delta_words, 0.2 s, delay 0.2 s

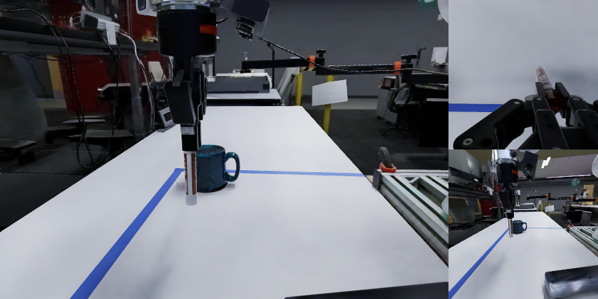R -48 104 392, -1 100 0, -12 -1 -99, 18. Camera 293, -1 29 96, 100 2 0

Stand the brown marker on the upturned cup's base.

R right 6 up 42 away 70 tipright 1 close 18
